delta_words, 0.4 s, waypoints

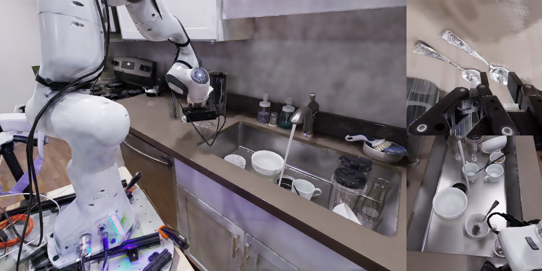R -54 386 972, -11 74 67, -98 2 -18, 30. Camera 467, -1 46 89, 100 2 0

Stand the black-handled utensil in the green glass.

R right 114 down 59 near 121 tipnear 18 cw 6 tipright 8 close 1
